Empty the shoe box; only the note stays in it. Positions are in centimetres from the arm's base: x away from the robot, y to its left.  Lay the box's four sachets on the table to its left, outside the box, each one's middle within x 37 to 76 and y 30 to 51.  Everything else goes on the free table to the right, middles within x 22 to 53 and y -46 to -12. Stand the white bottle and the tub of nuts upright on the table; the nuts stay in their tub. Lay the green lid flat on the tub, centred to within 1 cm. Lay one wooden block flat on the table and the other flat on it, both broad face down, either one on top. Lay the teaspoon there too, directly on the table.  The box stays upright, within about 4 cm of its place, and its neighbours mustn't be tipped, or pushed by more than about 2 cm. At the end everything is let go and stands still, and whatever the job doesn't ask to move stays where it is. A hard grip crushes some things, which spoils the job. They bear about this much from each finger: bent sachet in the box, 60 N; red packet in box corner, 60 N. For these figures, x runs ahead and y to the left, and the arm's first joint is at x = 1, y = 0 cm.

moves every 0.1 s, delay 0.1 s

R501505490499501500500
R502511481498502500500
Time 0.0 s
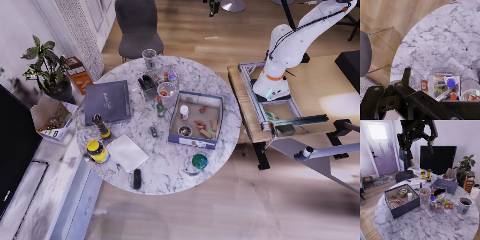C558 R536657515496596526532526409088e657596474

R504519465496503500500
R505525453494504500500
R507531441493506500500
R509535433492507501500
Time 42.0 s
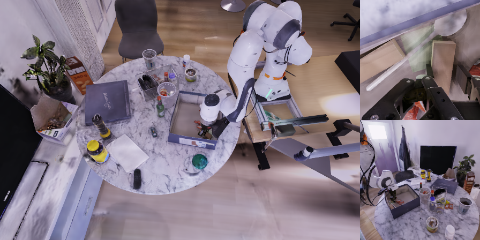C558 R538782403501600502438502421027e584619432

R504499503500500499473
R504499503500500499475
R502488503500500499475
R500477503500500499475
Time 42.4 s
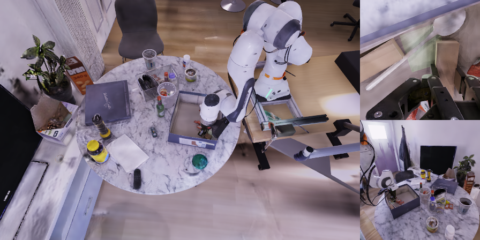C558 R538782403501600502438502421025e585619433

R496459505
R493443507
R494427518
R497417529
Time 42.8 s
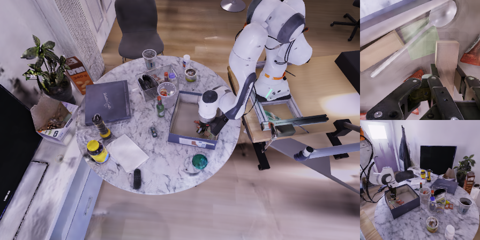C558 R535773403502600503437503422025e589614437

R505419548
R511424563
R519440578
R524453586
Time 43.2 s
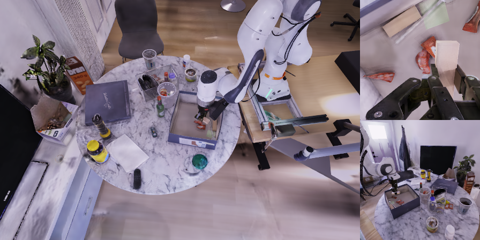C558 R533751416502600503437504423025e601601450

R528467589
R530477589
R531486588498498501490
R532492587498498501490
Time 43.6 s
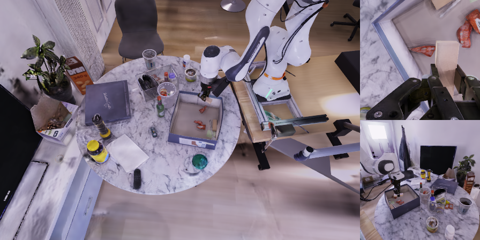C558 R538742444503600504437505423025e615594466

R531499585498498502490
R529505583498498502490
R526515580497497503490
R523524577498497503490
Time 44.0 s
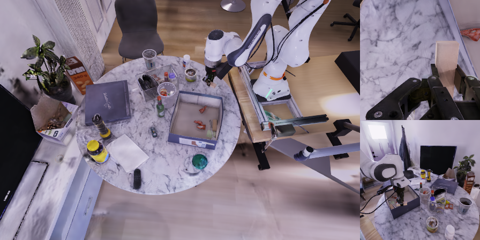C558 R547743471505600504436506423025e623593476

R520539570498497503490
R516552563499497503490
R512563550501498502490
R508571543503498501490e390536482
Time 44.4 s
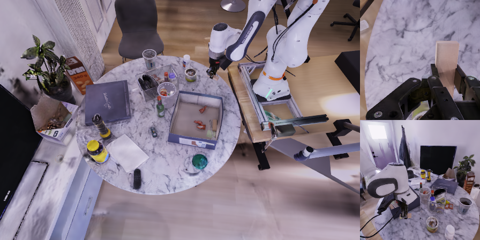C558 R553751491502600498436500423025e617594478

R505573534505497500490e391544497
R504575527505497499490e398551519
R503570519503498498490e413552533
R502563512
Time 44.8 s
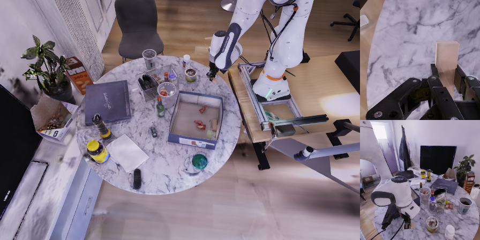C558 R555767498501600501437501422025e595601475

R499547508
R496533506
R495520505
R495511505502500503490
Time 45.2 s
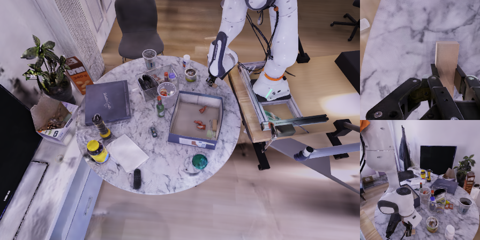C558 R556781500504600500438502422025e580612483

R496506505502500503490
R498503506502500503490
R498502507502500502490
R499501507502499502490
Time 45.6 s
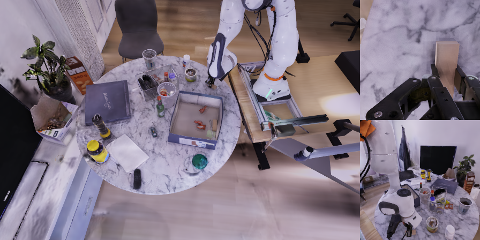C558 R555782499503600500438502422025e578614486

R499501506502499502490
R500501505
R500501503
R500501502
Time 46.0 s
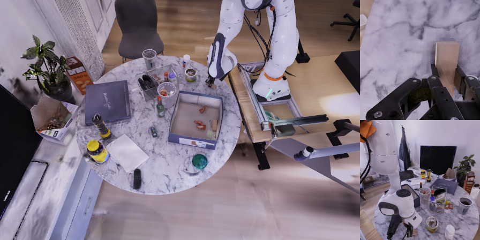C558 R555783501502600501438502422025e578615487

hold
hold
hold
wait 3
R500500500500500500540
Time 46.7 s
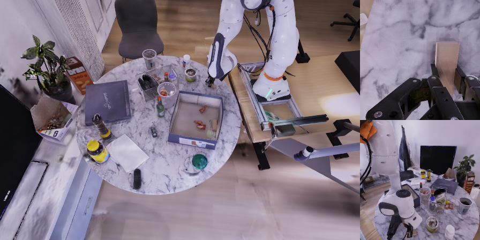C558 R555783501501600501438502421025e578615487

R501500500500500500540
R501500500500500500540
R501500500500500500540
R501500500500500500540
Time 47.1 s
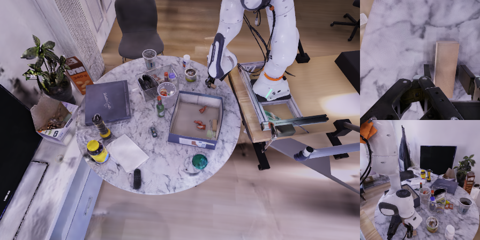C558 R555783501501600501438502421048e578615487

R501500500500500500536
R500500500500500500527
R501500500500500500517
R501500500500500500508
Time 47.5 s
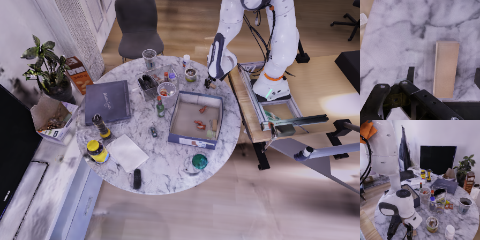C558 R555783501501600501438502421088e578615487

hold
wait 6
R500488499
R500478499
R499459497
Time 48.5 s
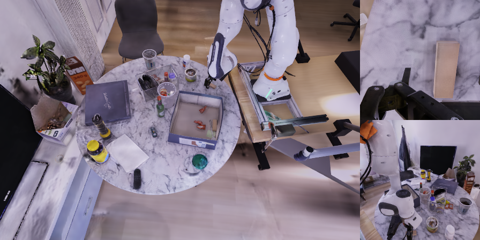C558 R555782501501600502438502421088e580613485

R499443493
R496425480498498499500
R494414464496496498500
R495413442493493496500e626447508
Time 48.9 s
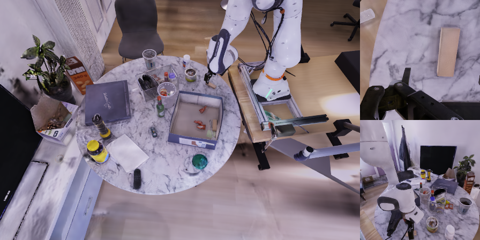C558 R552768503502600505441505419088e591604476

R498414427491491493500e629458529
R499422412490488491500e610470533
R498431403491486490500e584481528
R495449400491485490500
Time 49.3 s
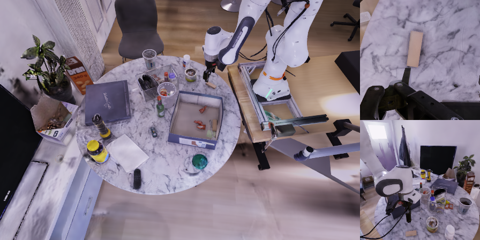C558 R548749483508600498452502412088e612595475

R492468407493484489500
R490485412496484487500
R487497413497483486500
R486508414499483485500
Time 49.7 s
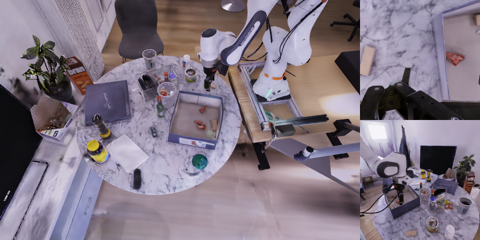C558 R546740457515598492466498406088e619593475

R486517416500483486500
R490531423501485487500
R495541430502487488500
R501548448502491490500
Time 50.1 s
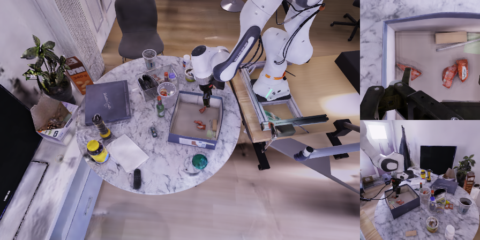C558 R543745428527596493483497401088e606598457

R505550462503494492500
R506544478502497495500
R504537487501499497500
R501522492
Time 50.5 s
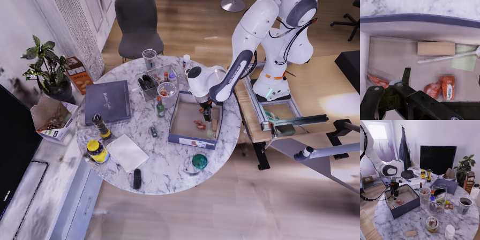C558 R546758420533594496488500401088e597604445

R498509495
R496501495
R496497494
R497497495
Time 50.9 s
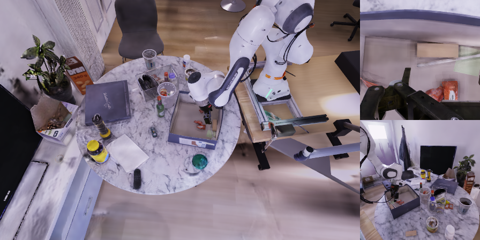C558 R546763419534594496489500401088e594607441

R497497495
R499497496
R500498497
R502499499
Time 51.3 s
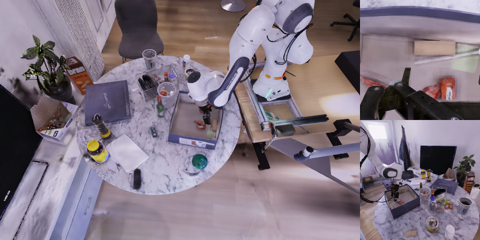C558 R545763419533594496488499401088e594607441

R502499499
R502499500
hold
hold
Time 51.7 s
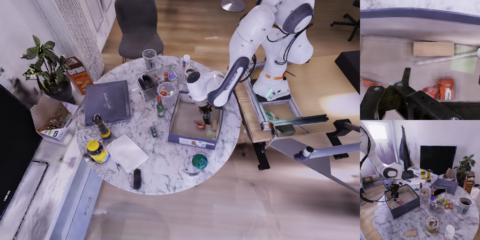C558 R546762418534594495488499401088e594607441

hold
hold
R505514500
R510528499
R513539499
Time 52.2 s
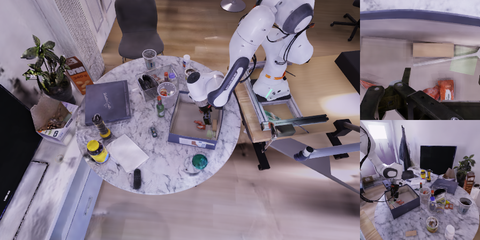C558 R546763418535594495488500401088e594608440

R510534500
R509533501
R506529501
R504525500
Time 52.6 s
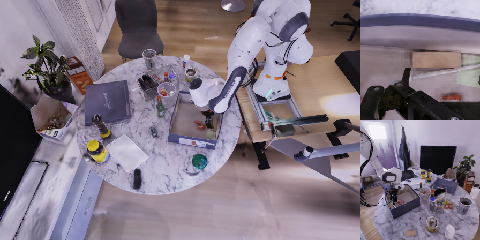C558 R551773418536593496487501401088e591613436

R503522500
R501519500
R500516500
R499514499
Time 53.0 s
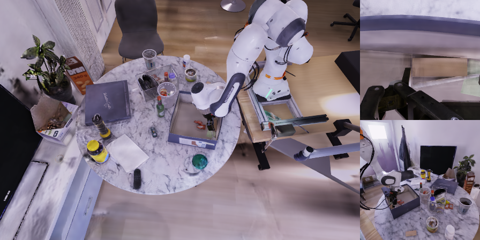C558 R553778418536593497487501401088e588616433

R499512499
R500509501
R502507503
R503506504
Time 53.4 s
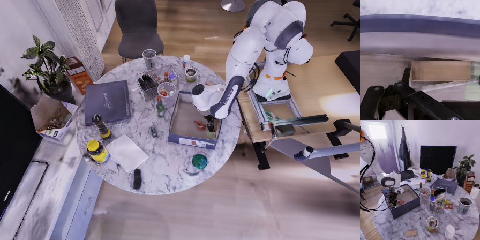C558 R554781417536593497487501401088e587618432

R502504504
R502503504
R501502504
R501501503
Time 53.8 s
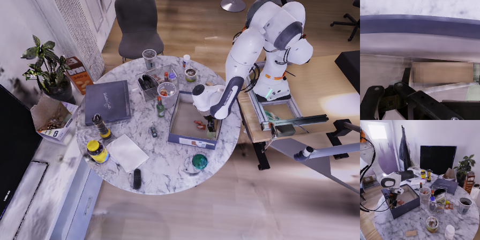C558 R554782418536593497487501401088e586618432

R501501503
R501501503
R502500503
R501499502
R501498501
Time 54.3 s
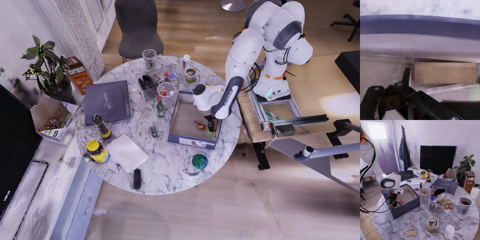C558 R555783419535594496488500401088e586618432

R500497499
R500497499
R500497499
R500497499
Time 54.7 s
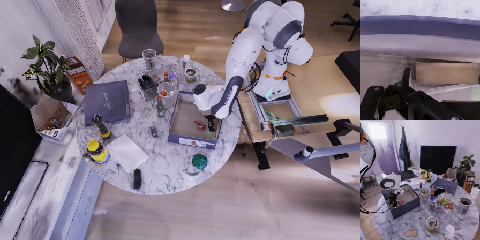C558 R555783419534594496488500401088e586618432

hold
hold
hold
hold
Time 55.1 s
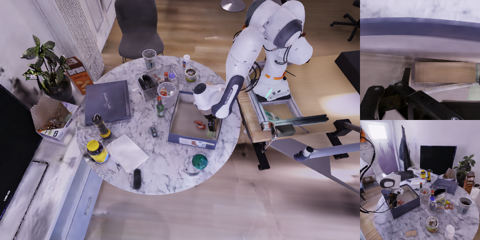C558 R554782418534594496488500401088e586618433

hold
R501501500501500500460
R501501500501500500460
R500501500501500500460
R500501500501500500460
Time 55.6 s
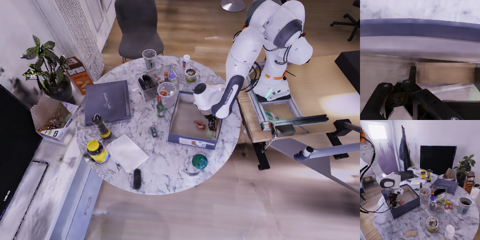C558 R555782418534594496488500401075e586618433

R500501500501500500460
R500501500501500500460
hold
hold
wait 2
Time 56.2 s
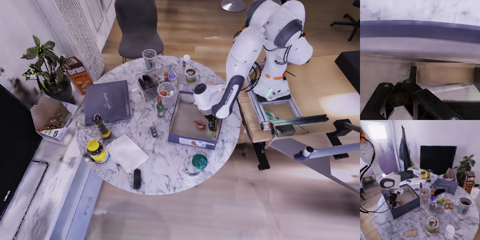C558 R555782418534594496488500401075e586618433

R499501502
R499501502
R499501502
R499501502
R496501502
R493500503
R489500503
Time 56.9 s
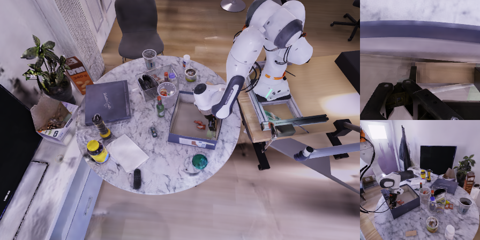C558 R555782418534594496488500401075e586618433

R485500503
R485500501
R487500500
R488489499
